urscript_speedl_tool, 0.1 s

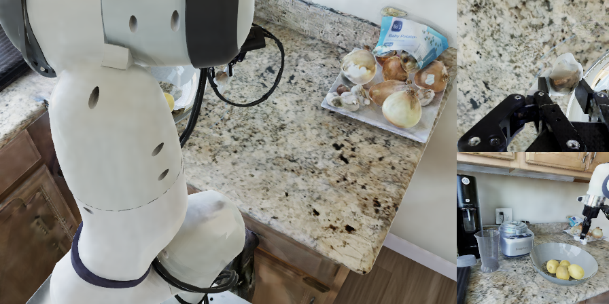R -17 688 782, 4 99 10, -97 7 -24, 36. Camera 846, 0 78 62, 100 0 0

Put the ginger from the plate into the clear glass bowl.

speedl(in_tool([-0.013, 0.125, -0.010, -0.12, 0.14, -0.09]), a=5)
rq_move(255)
